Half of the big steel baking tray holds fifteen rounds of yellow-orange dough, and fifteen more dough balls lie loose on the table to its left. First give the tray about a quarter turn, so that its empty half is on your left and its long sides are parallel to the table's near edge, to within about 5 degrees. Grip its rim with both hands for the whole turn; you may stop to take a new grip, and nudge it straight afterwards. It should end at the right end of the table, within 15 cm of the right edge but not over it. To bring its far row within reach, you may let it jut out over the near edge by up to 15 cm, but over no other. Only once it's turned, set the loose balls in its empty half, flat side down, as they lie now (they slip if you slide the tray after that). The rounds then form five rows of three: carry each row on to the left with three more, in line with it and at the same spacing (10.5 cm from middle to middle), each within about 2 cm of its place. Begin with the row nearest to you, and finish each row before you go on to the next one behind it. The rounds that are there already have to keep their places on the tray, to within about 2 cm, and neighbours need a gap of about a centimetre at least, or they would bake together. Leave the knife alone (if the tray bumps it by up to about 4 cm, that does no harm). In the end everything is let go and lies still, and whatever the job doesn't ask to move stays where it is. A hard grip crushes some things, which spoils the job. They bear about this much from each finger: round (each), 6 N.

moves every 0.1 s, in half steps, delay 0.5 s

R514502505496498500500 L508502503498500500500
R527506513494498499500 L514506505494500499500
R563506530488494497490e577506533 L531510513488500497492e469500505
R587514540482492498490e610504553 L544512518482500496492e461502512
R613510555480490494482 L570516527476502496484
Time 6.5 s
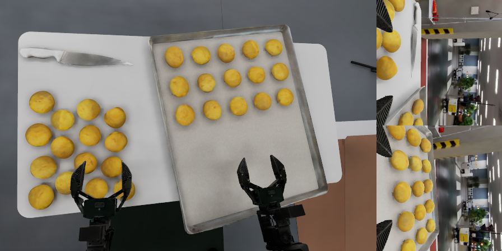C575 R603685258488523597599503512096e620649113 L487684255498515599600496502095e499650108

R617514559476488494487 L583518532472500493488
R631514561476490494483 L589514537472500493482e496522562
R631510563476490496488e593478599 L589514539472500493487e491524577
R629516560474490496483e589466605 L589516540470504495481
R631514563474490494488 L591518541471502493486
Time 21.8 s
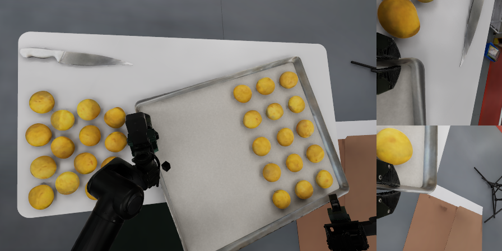C575 R698710213555575536544511411007e630647113 L510710287494575566597488523008e476645171

R454486476504510498494 L505480557504512498493
R454486478504510498494e503476466 L507480557504512498493
R454486478504510500494e505478470 L507478555504512498493
R458488482504508500494 L507478551504512498493
R461488486504508498494 L510480547504510498493
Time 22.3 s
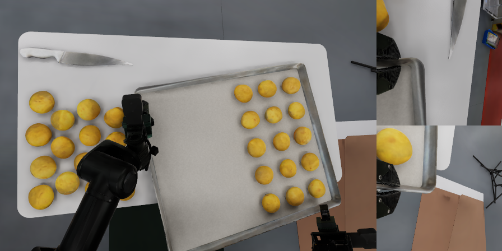C575 R688709203560575530533511406007e624643104 L509711299501575566599488512008e477640181

R471492491504506498494e509490489 L510484539504508498493
R478494498504504498494e521490492 L511486533504506498493
R487498505 L510488525504504498493
R493500505 L510490519
R499500508e536496501 L511492515
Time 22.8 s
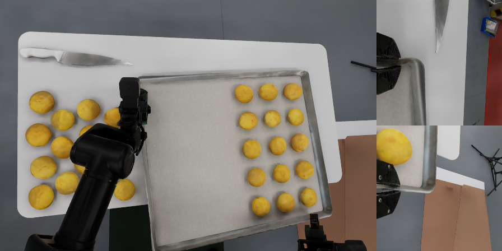C575 R676709194563575523523511403007e622639097 L509711309509575566599488500008e480633190

R501500508e548494505 L513492513
R501498510502498500524 L513486515504502498523
R499498508502500500524 L511482515506502499523
R499498506502500500520 L509486511504500498519
R498500504502500500508 L504500500500500498508
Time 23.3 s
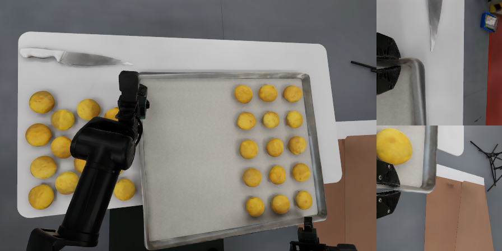C575 R672711192563574522520511403007e623637096 L509712312510575565599488498008e482630194

hold
hold
hold
hold
hold
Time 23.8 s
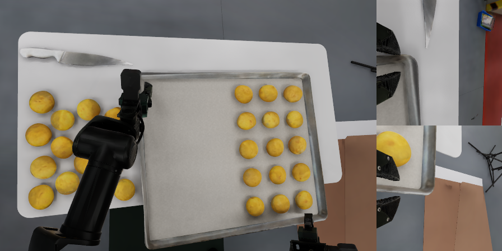C575 R673710194564573523521512403028e629637096 L510711314511573567599488497029e483630195

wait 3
R500482496 L494484497
R499462492 L490468495
R501436512494482503515e585460490 L468454473498498504512
R501422534487464507515e627446498 L457448450493498507512
R508424563485448505529 L445474426491500511527
R505444573483442506522 L446498417489500511521
R511450577484444504537 L445518404487500513538
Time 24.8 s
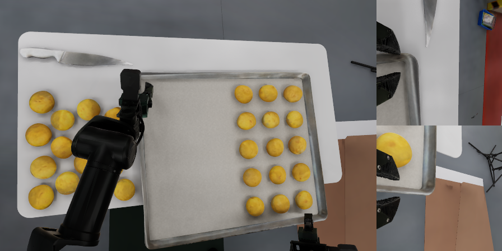C575 R672709193563574523520513403029e631635096 L510709313512573567599487497030e481630194

R511452577484446504527 L446516409487500513529
R511464557490460503518 L460512432491500509520
R516470542494474499507 L472508453493500505507
R509488515496488500500 L488504477
R509492509 L493502493
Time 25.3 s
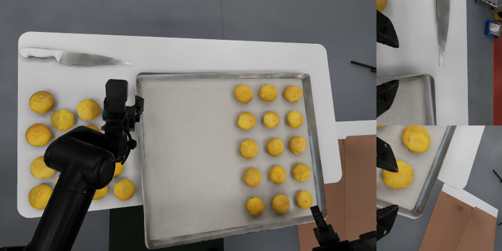C575 R670696204545583533554504416060e656624100 L498703297505579561600494500059e468632184

hold
hold
hold
hold
L498512500
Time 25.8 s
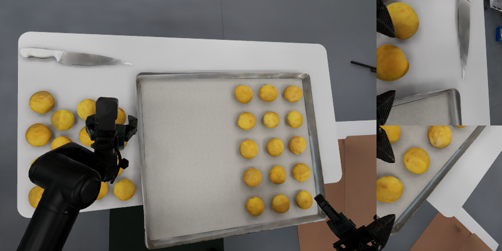C575 R671689214533587536574500432083e672616111 L491705285501583556600499500084e461633176

L498526502
L500544500
L502556496
L503550494
L505538494
L504520498500500500486
L502514498500500500486
L502508498500500500489
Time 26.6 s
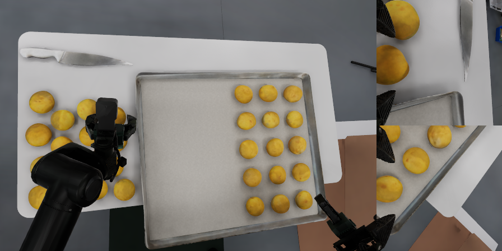C575 R671689215533587536574500432083e673616111 L490710286500583556600500500084e462634177

L502504498500500500495
hold
hold
hold
L502500498500502500505
